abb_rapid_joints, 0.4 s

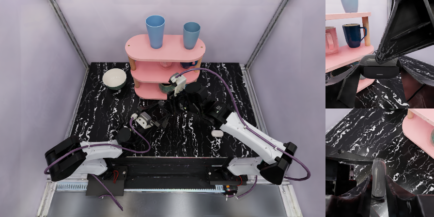R joints 49 73 74 -27 -4 12, 237 8 313, 53 73 -42, 72 -65 -22, 23. L joints -59 71 19 76 -14 7, 229 20 286, 66 -63 39, -68 -73 -3, 68. Camera -167 14 973, 50 1 -87, 1 -100 -1
T_ROB_R: MoveAbsJ [49.2,73.1,74.5,-26.9,-4.4,12.4], vmax, fine, tool0;
T_ROB_R: g_MoveTo 22.7;
T_ROB_L: MoveAbsJ [-58.8,71.0,18.8,75.6,-13.6,7.4], vmax, fine, tool0;
T_ROB_L: g_MoveTo 68.2;

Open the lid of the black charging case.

T_ROB_R: MoveAbsJ [36.6,72.6,66.7,-16.1,-28.7,32.7], vmax, fine, tool0;
T_ROB_R: g_MoveTo 18.2;
T_ROB_L: MoveAbsJ [-58.9,71.0,18.8,75.6,-13.9,7.3], vmax, fine, tool0;
T_ROB_L: g_MoveTo 27.8;
